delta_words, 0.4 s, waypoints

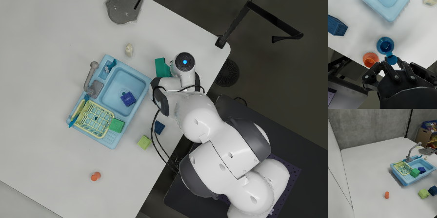R 74 1200 204, -1 100 2, -9 -2 100, 41. Camera 1319, 1 100 4, 100 -1 0

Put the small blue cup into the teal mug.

R left 21 down 1 near 13 tipnear 1 ccw 7 tipright 1 close 40
